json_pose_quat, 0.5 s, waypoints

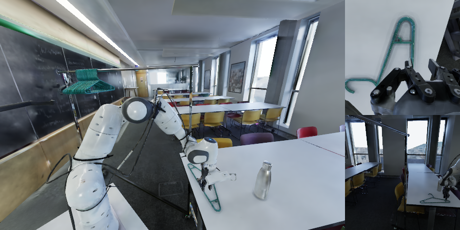R -281 -511 76, -1 2 -100, 53 85 1, 40. Camera -514 35 732, 65 -70 -28, -74 -67 -3
{"arm": {"position": [-0.281, -0.511, 0.076], "rotation": [0.007, -0.273, -0.962, -0.007], "gripper": 0.040}}

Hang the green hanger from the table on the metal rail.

{"arm": {"position": [-0.291, -0.515, 0.031], "rotation": [0.003, -0.267, -0.964, 0.000]}}
